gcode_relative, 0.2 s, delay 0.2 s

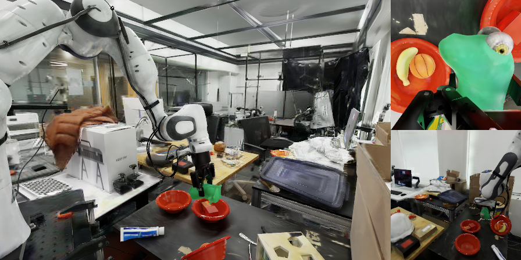R 597 -26 190, 4 -20 -98, 93 36 -4, 64. Camera 168 -564 577, 56 80 -20, 82 -57 0

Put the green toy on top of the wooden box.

G91 G1 X7.8 Y-53.0 Z-0.5 A1.5 B0.7 C1.9 S24.1
